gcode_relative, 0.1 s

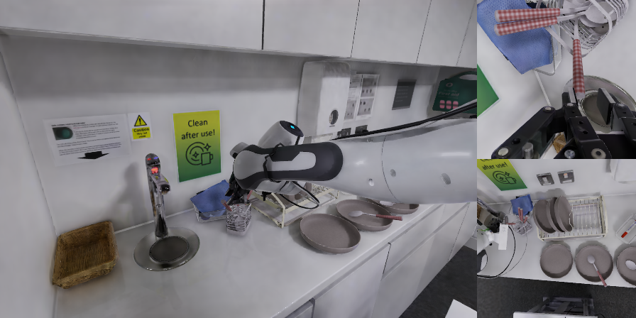R 709 229 176, 61 13 -79, -77 35 -53, 30. Camera 142 627 555, 75 -58 -33, -61 -79 0

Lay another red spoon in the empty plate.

G91 G1 X0.0 Y0.0 Z0.0 A0.0 B0.0 C0.0 S28.8
